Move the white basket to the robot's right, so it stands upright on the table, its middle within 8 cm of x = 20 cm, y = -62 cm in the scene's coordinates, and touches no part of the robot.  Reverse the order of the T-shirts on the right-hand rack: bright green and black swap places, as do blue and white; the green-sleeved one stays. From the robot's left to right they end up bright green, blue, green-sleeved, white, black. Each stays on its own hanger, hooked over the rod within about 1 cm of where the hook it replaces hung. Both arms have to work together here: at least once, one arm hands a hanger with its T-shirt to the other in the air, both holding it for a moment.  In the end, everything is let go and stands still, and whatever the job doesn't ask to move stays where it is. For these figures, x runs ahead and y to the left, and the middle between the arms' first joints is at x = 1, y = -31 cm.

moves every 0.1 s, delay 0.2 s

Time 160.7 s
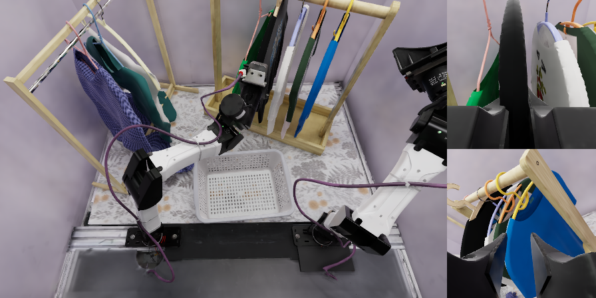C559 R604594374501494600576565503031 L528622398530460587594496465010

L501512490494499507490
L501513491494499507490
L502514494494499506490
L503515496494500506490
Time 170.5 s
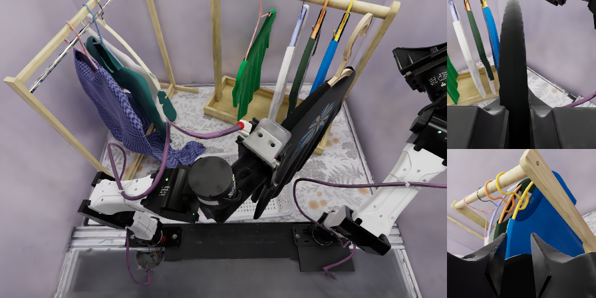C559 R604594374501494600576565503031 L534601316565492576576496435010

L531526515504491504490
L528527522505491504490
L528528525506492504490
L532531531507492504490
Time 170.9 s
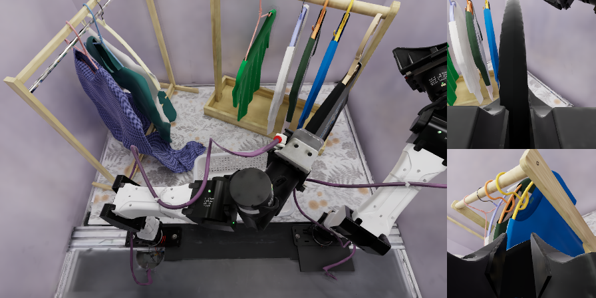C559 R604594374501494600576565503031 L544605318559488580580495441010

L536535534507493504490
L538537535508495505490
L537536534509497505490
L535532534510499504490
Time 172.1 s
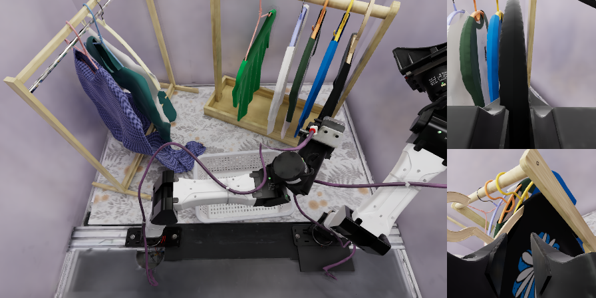C559 R604594374501494600576565503031 L564620347543469585588494453010

L516521514507503506490
L515522512506503507490
L514522510506503508490
L514522510505503508490
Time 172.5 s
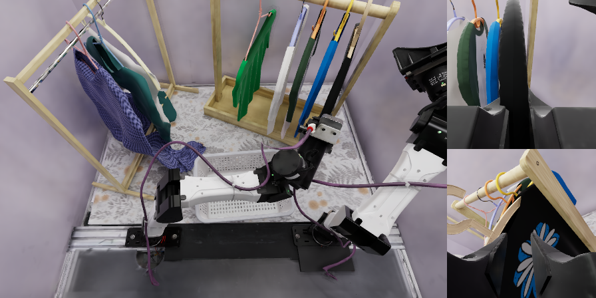C559 R604594374501494600576565503031 L565620351541464584588492453010

L513521511505502508490
L514522511505502508490
L513521509505502508490
L513519506504503508490
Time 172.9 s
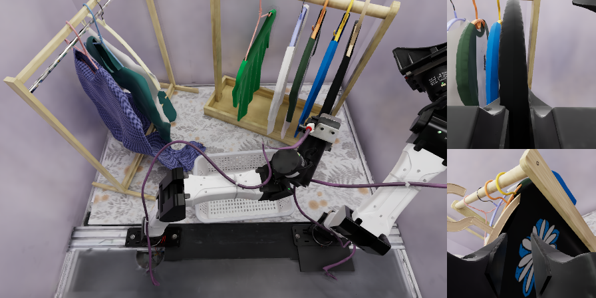C559 R604594374501494600576565503031 L565621353540462583588491454010

L512517504504503509490
L511516503504504509490
L511517503504504509490
L511517503504504509490
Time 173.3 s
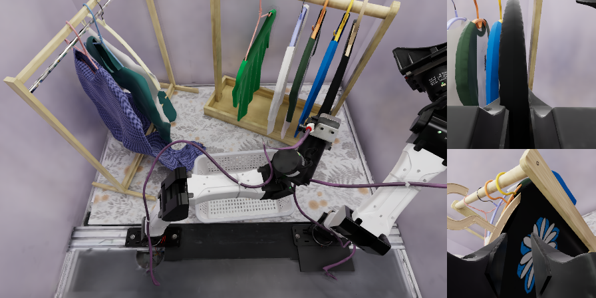C559 R604594374501494600576565503031 L566622354539461583588491454010

L510516502503503509490
L507510501502502506490
L505505499501501504490
L504505499500501503490
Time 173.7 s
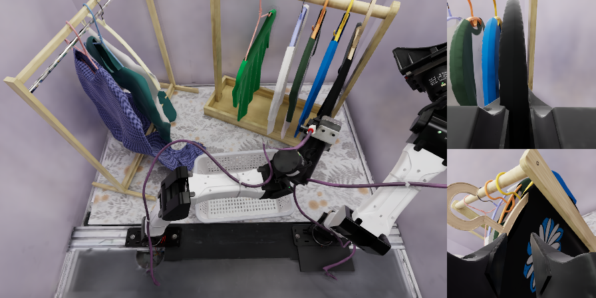C559 R604594374501494600576565503031 L568625355543461581588496452010

L502505500
L501504500
L500503501
hold
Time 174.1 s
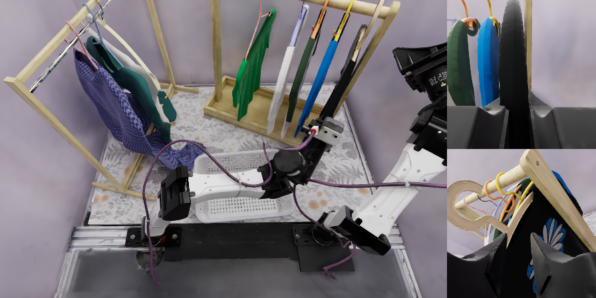C559 R604594374501494600576565503031 L569626355546462580587500450010

hold
hold
hold
hold
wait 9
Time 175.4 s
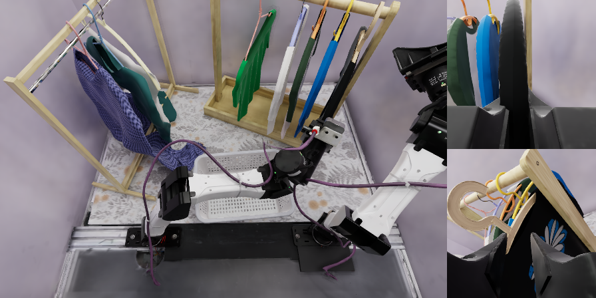C559 R604594374501494600576565503031 L569627355546462580587500451010

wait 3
R497500500500502497500
R494500499499504494500
R490500498498507489500
R486500496497510486500
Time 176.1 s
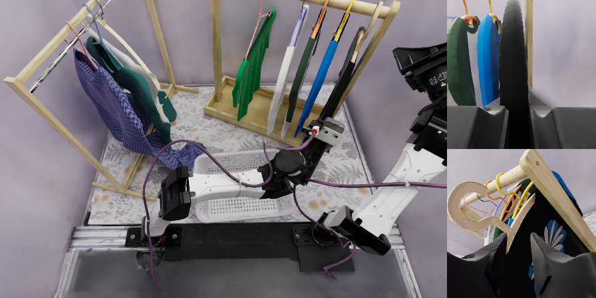C559 R604594374501494600577564503031 L569627355546462581587500451010

R485498493497513483500
R489498491497516482500
R494499491497517482500
R499501492496518482500
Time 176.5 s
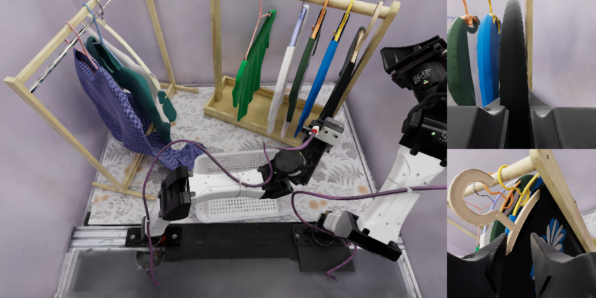C559 R596594375504496600584554499031 L569627355546462581587500451010

R503502494496519483500
R503502494496519483500
R504501495496519483500
R505499494496519484500
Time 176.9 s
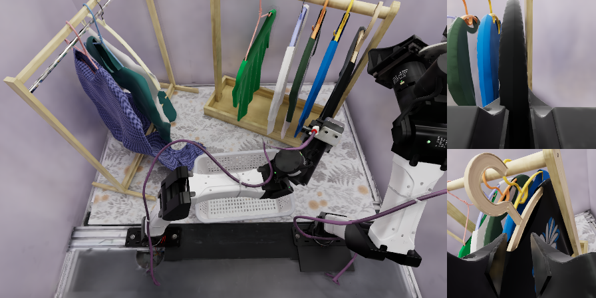C559 R590594374512497599591540490031 L569627355546462581587500451010

R505498496496520484500
R504498499496520484500
R503499501496520484500
R504498503497520484500
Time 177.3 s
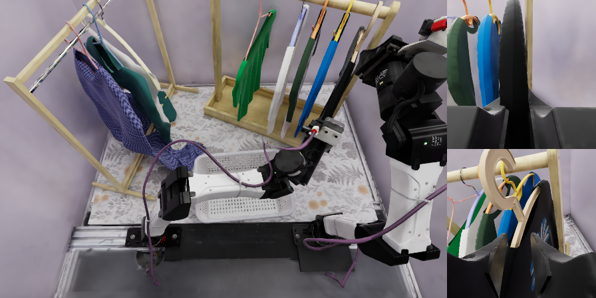C559 R586593373522496598594526480031 L569627355546462581587500451010

R503496504497519485500
R501494504498519486500
R500496505498517487500
R501493503499516488500
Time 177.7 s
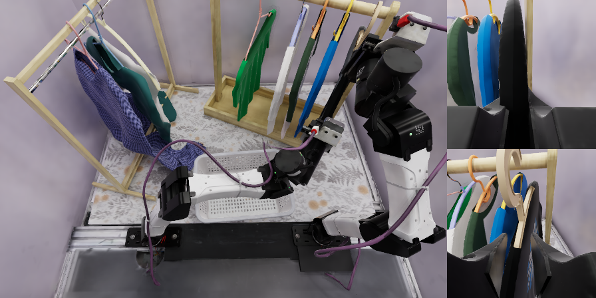C559 R584594376532497595594512468031 L569627355546462581587500451010

R508492505500513491500
R511495510500509494500
R511498516499506496500
R512498517500503498500
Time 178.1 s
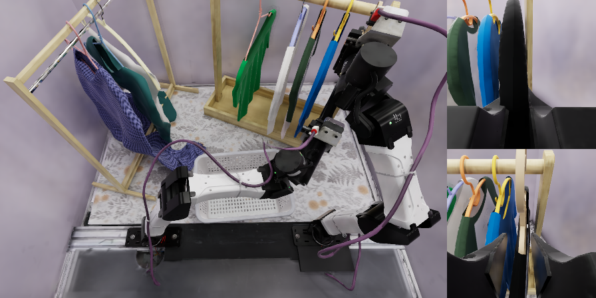C559 R582593378543495590590500457031 L569627355546462581587500451010

R509496511
R505494510
R504492508
R504492510
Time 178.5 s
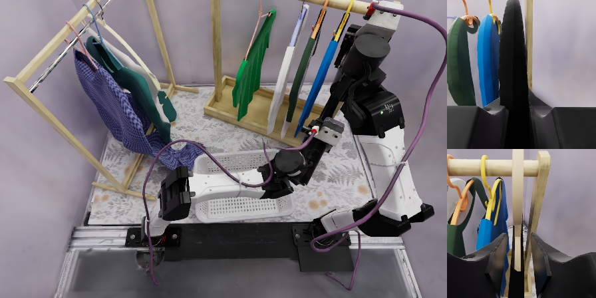C559 R586595383548496588588497452031 L569627355546462581587500451010

R502494509
R501495508
R501494508
R503493507
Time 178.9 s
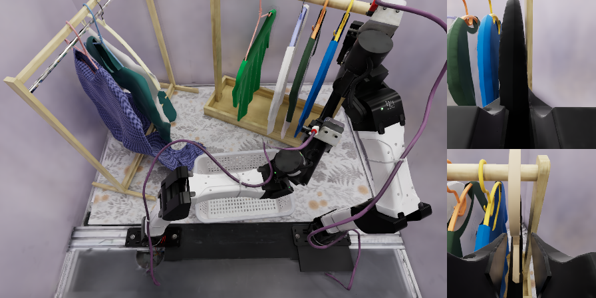C559 R587594386547495588588497453031 L569627355546462581587500451010

R504493508
R502494506
R500494504
R499494502
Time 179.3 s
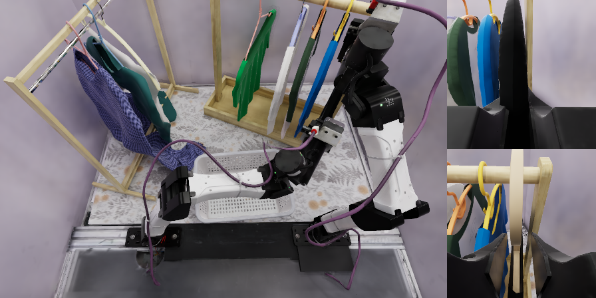C559 R589594387547495588588497452031 L569627355546462581587500451010

R499493500
R499493500
R500493499
R500494500
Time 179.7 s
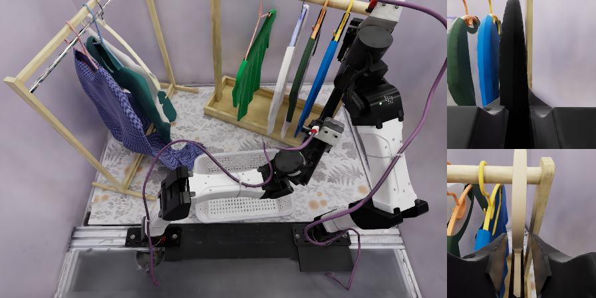C559 R589594388547496588588497453031 L569627355546462581587500451010

R500496500501500501470
R500498501500500500470
R500500501500500500481
R500502500500500500492
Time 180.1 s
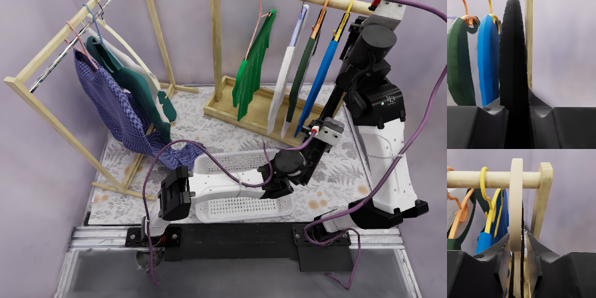C559 R589593388546494589589498454015 L569626355546462581587500451010

R501502499500500500492
R501502499500501500492
hold
hold
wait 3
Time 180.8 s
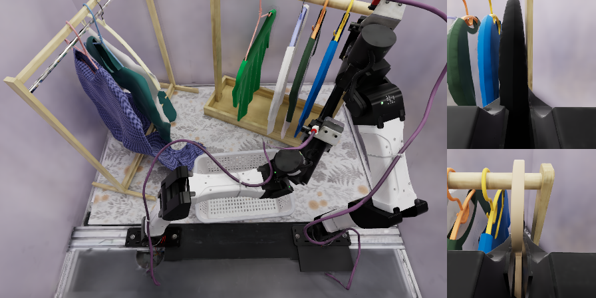C559 R588592388546494589589499454009 L569626355546462581587500451010

hold
hold
L500500499500500500527
L500500499500500500527
L500500499500500500524
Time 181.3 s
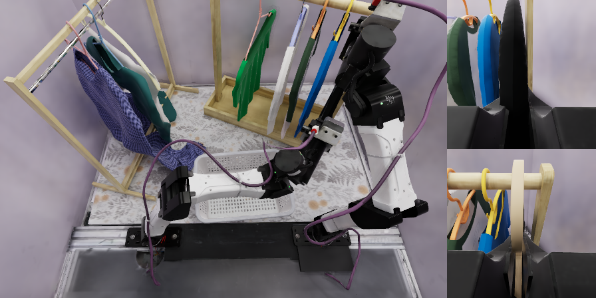C559 R589593388546493588589499454009 L569626355545462581587500451011

R500497499 L502506500500500503500
R500494498 L503510500499500505500
R500494498 L504510500499500506500
R500494498 L504510500499500505500
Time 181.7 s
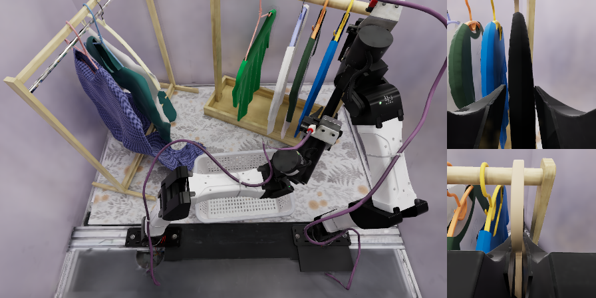C559 R589594389546495588588497453009 L568624355544459580587496451036

R500494499 L503509501499500505500
R500494498 L502507501500499504500
R500494499 L495510494500498503500
R500495499 L489512488500497503500
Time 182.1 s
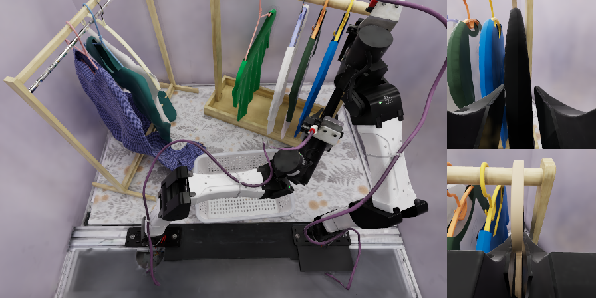C559 R589594389546495588588497453009 L568625355545461580587498451036

R501496499 L481517478500497503500
L472513470500496500500
L469500474500496496500
R502499506 L465494475500495493500
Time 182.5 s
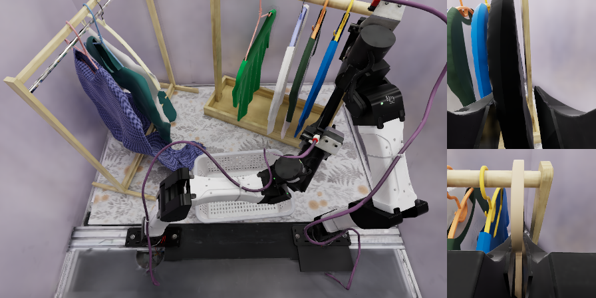C559 R589593388547494588588498453009 L568635349549466580586507450036

R505499511 L463496475500494493500
R506499513 L465501480500494495500
R508501518 L468504477500495495504
R506501519 L470503478500496495500
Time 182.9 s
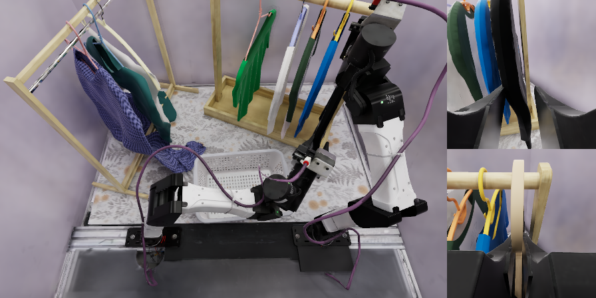C559 R591593390548494587587498452009 L561637339548464580587505450036

R505500519501498500492 L472503479499496495500
R503499514502498500492 L476499488499496495500
R503498514502497500492 L478497493499496494500
R504496515503497500492 L480497495499497494500
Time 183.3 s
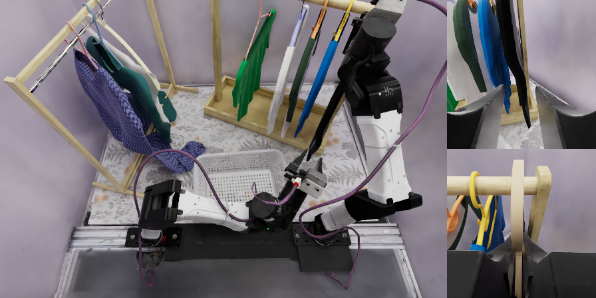C559 R593594394549495587587497451009 L557640330549463579586505449039

R506497516503498500492 L482499494499498495500
R504498516502498500492 L484499494499498496500
R502497514502498500492 L486497497499498496500
R502495512503498500492 L488497500499498497500
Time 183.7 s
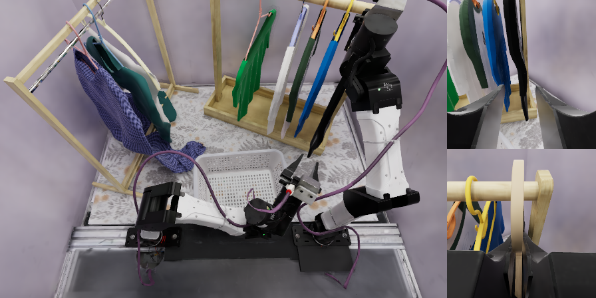C559 R595594397549495587587497450009 L555640328548462579586503449039

R503495510503498500492 L489497504499497498500
R504495509503498500492 L490498504499497498500
R503495509503498500492 L490498504499497499500
R501495507503498500492 L490498504499497499500
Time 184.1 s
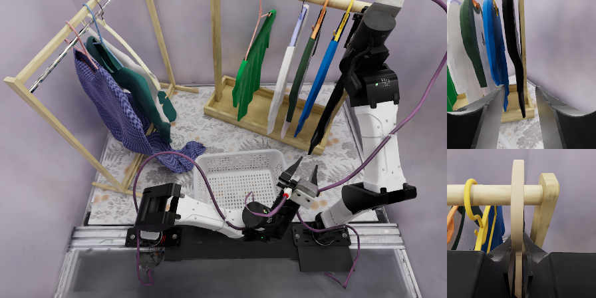C559 R596595401549495587587497451009 L554640326548461579586501449039

R500495505503498501492 L492498504
R499494503503498501492 L494498503
R500494502503498501492 L497499502
R500495502 L500502501
